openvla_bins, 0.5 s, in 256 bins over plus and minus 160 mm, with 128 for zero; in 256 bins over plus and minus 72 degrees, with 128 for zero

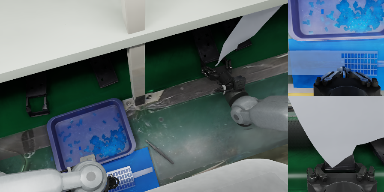R 267 -158 1211, -27 -68 68, 95 -29 10, 77. L -131 305 1009, 0 31 95, 96 -28 9, 7. Camera 1092, 0 -31 -95

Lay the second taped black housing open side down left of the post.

117 147 106 131 128 134 158 125 126 121 130 130 126 11
